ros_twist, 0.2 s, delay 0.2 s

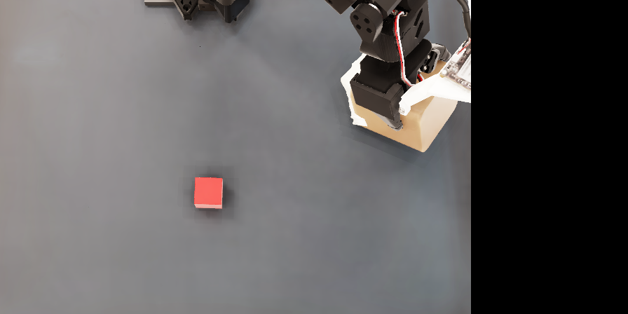R 168 206 79, 33 37 -87, 76 -65 1, 78. Camera 334 28 551, -24 1 -97, 0 100 1

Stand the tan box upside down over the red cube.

twist: {linear: {x: -0.003, y: -0.001, z: -0.001}, angular: {x: 0.01, y: -0.01, z: 0.00}}
gripper: {position: 0.050}
